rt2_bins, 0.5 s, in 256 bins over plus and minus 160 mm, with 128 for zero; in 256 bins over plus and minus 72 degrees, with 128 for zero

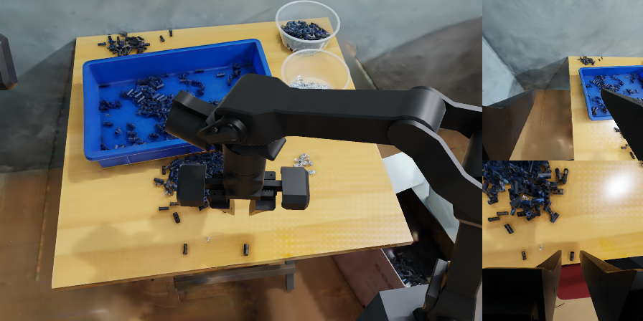R 207 -40 75, 1 1 -100, -17 -98 -2, 23. L 351 309 296, 79 -1 -62, -1 -100 0, 85. Camera -118 15 696, 56 -9 -83, -15 -99 1

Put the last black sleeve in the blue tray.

0 105 128 102 125 129 124 188 128 128 128 128 128 128 3
